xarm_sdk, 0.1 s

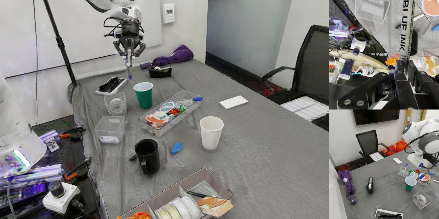R 456 64 301, -37 -58 -72, 91 -39 -15, 14. Camera 244 -727 617, 34 75 -57, 89 -45 -6
arm.set_servo_cartesian([455.9, 64.3, 300.6, -168.2, 42.3, 74.9])
arm.set_gripper_position(135)

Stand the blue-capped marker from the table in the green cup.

arm.set_servo_cartesian([509.0, 102.7, 301.6, -172.1, 60.1, 79.2])
arm.set_gripper_position(1)
